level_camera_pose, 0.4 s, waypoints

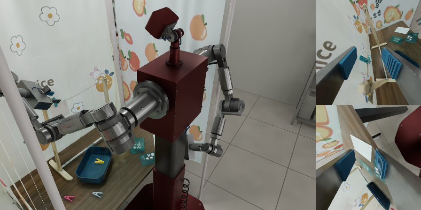R 111 1073 1072, -48 60 64, 5 75 -66, 36. L -513 649 986, 31 59 75, 68 41 -61, 46. Camera 1142, 0 58 82, 100 0 0
R528768518452560564505575434036 L372662497531559575568541439046

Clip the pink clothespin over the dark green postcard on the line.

R531767494435560546546580462036 L372662497531559575568542439046
